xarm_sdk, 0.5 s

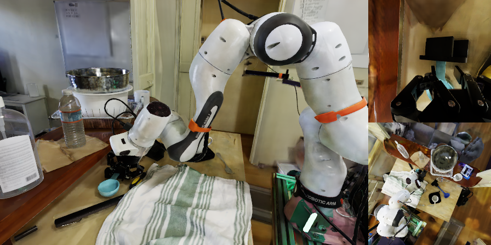R 665 157 40, 52 -2 -85, -82 -27 -50, 45. Camera 226 639 507, 33 -87 -37, -93 -37 5
arm.set_servo_cartesian([664.6, 156.6, 40.3, -149.6, -9.1, -77.0])
arm.set_gripper_position(428)

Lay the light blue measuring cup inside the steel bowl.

arm.set_servo_cartesian([680.7, 159.5, 25.2, -148.7, -8.4, -77.2])
arm.set_gripper_position(364)
